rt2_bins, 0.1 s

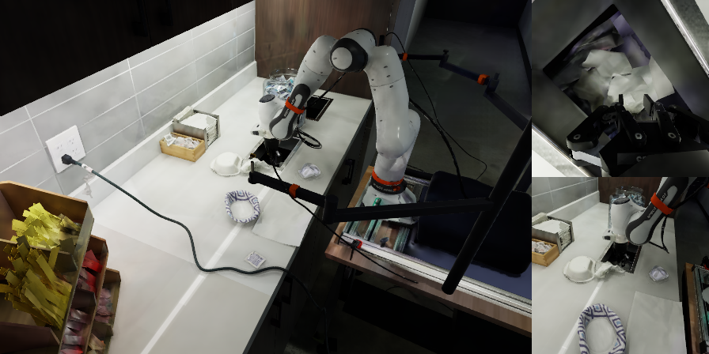R 504 -50 -72, -8 -11 -99, -80 60 0, 41. Camera -102 1189 928, 37 -70 -62, -88 -48 2

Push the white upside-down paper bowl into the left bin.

0 128 128 128 128 128 128 126
